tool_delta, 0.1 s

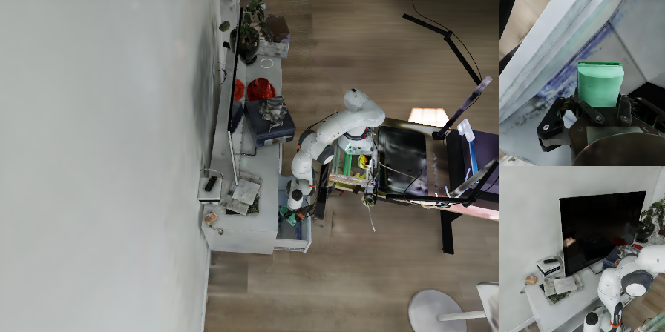R 288 2112 828, -1 100 1, -73 0 -68, 74. Camera 2320, 0 87 50, 100 0 0

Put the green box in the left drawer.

R502497514500501499460
